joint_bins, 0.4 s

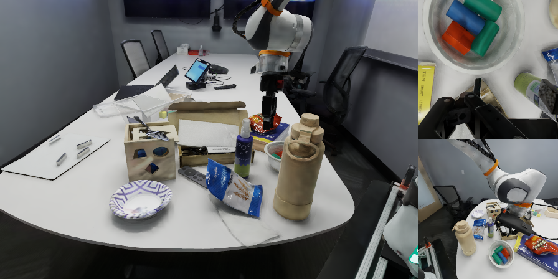R joints 22 12 -41 -132 20 126 -55, 440 -115 142, -18 22 -96, -33 90 27, 69. Camera 78 566 448, 61 -67 -43, -73 -68 2

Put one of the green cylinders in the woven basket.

122 103 122 81 90 184 185 202
